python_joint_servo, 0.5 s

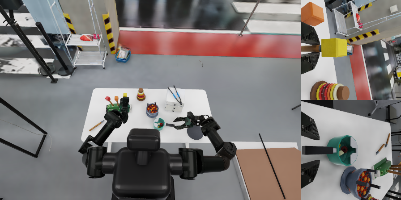R joints -21 -62 38 -82 -31 -8 63, 417 -248 87, 12 81 -57, 99 -14 0, 44. L joints -24 29 -30 -110 46 45 50, 611 192 173, 90 14 -41, 5 -98 -21, 14. Camera -169 -22 1339, 55 -1 -83, 1 -100 2
right.servo_j([-0.362, -1.085, 0.656, -1.436, -0.540, -0.134, 1.096])
right.gripper.move(0.044)
left.servo_j([-0.411, 0.505, -0.529, -1.928, 0.808, 0.785, 0.865])
left.gripper.move(0.014)

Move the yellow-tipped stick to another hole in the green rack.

right.gripper.move(0.045)
left.servo_j([-0.409, 0.499, -0.529, -1.900, 0.809, 0.779, 0.857])
left.gripper.move(0.000)
